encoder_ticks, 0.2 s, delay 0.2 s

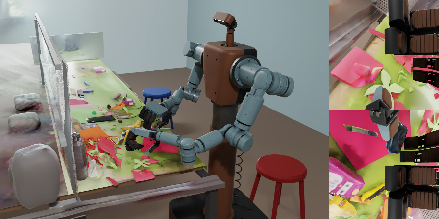R joints 109 -85 29 78 -90 -21 -90, 408 -73 78, 21 -10 -97, -95 -25 -18, 21, tips -67 -78 102, -76 -116 113, -49 -115 106, -14 -82 62, 5 -92 53. L joints -108 -95 -110 66 -80 -70 -58, 544 171 87, 26 13 -96, 81 -57 14, 62, tips -75 72 110, -85 145 115, -60 155 113, -12 82 61, 8 92 53. Camera 946 1615 842, -32 -88 -34, -94 34 0
3291,1083,2381,2939,1023,1813,1021,21,-67,-78,102,-76,-116,113,-49,-115,106,-14,-82,62,5,-92,53,815,965,795,2793,1136,1250,1387,62,-75,72,110,-85,145,115,-60,155,113,-12,82,61,8,92,53

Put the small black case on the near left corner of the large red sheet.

3225,903,2303,2854,1019,1709,907,20,-67,-79,101,-76,-116,113,-49,-114,105,-14,-82,62,5,-92,53,815,965,795,2793,1136,1250,1387,61,-75,71,110,-85,145,115,-60,155,113,-12,82,61,8,92,53
